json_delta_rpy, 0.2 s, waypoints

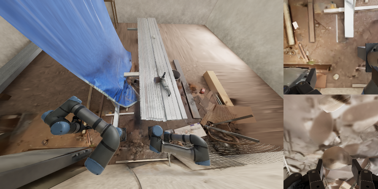R -139 -417 63, 4 -53 -85, 100 7 0, 48. L 40 463 725, 18 3 -98, 1 -100 -3, 87. Camera -118 -8 1564, 51 -6 -86, -5 -100 4

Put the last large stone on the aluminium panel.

{"right": {"position": {"x": 4.4, "y": 2.9, "z": -0.4}, "rotation": {"roll": 2.3, "pitch": -1.3, "yaw": 0.0}, "grip": 0.09}, "left": {"position": {"x": 0.1, "y": 0.1, "z": 0.1}, "rotation": {"roll": 0.1, "pitch": 0.0, "yaw": 0.1}}}
